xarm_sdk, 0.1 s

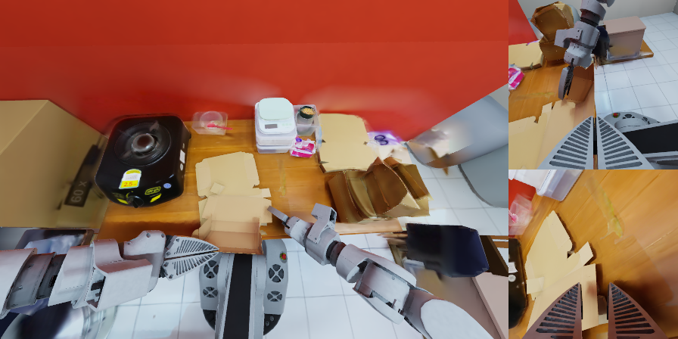R 355 -117 59, 44 49 -75, -31 -70 -64, 38. L 232 62 219, 9 -71 -70, -99 0 -12, 1. Base. Camera 281 -35 633, 39 1 -92, 6 -100 1
right.set_servo_cartesian([355.2, -117.4, 58.7, -139.4, -9.0, -31.3])
right.set_gripper_position(268)
left.set_servo_cartesian([231.7, 61.6, 218.6, -169.9, -44.7, -97.1])
left.set_gripper_position(9)
base.move(0.0, 0.0, 0.0)

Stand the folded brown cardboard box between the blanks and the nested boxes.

right.set_servo_cartesian([353.1, -95.4, 55.1, -141.0, -6.7, -30.9])
right.set_gripper_position(278)
left.set_servo_cartesian([231.7, 61.6, 218.6, -169.8, -44.8, -97.1])
left.set_gripper_position(0)
